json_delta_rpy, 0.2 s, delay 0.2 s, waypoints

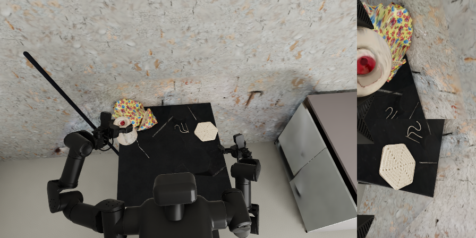R 477 -340 134, 77 23 -60, 28 -96 -1, 108. L 568 271 285, 72 -29 -63, -37 -93 0, 100. Camera -164 -20 1360, 56 -2 -83, -7 -100 -2

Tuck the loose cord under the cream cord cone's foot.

{"left": {"position": {"x": 2.2, "y": -1.1, "z": 6.6}, "rotation": {"roll": -0.7, "pitch": -0.9, "yaw": 0.4}, "grip": 0.78}}
